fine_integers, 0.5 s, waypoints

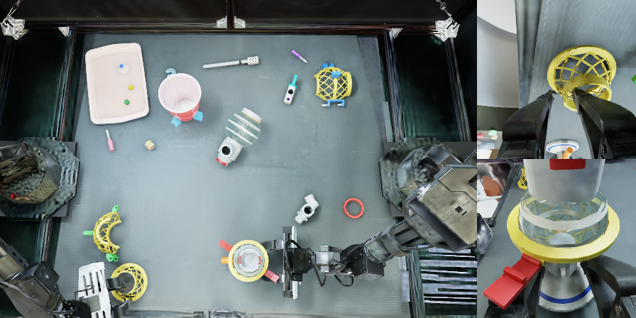R -194 -46 36, 3 97 -26, 100 -3 0, 32. L -266 225 38, 8 -25 -96, 96 27 1, 15. Camera -207 -15 934, 27 -1 -96, 0 -100 1
-19428,-4570,3638,-14209,-13842,-10917,3187,-26560,22543,3773,17567,23263,-2261,1453

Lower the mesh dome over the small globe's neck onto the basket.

-19371,-4547,3614,-14171,-13776,-10866,0,-26769,22396,5414,17729,23189,-2379,1640
